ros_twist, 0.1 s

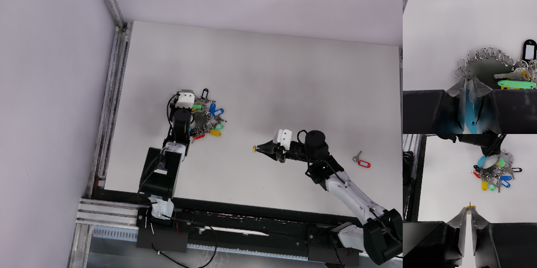R 270 3 172, 12 96 -25, 99 -13 -2, 3. L 437 313 36, 90 18 -41, 10 -97 -21, 7. Camera 11 173 1369, 23 3 -97, 11 -99 0

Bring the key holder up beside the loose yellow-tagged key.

right_twist: {linear: {x: 0.000, y: 0.000, z: 0.000}, angular: {x: 0.00, y: 0.00, z: 0.00}}
right_gripper: {position: 0.000}
left_twist: {linear: {x: 0.001, y: 0.004, z: -0.002}, angular: {x: 0.00, y: 0.03, z: 0.00}}
left_gripper: {position: 0.007}
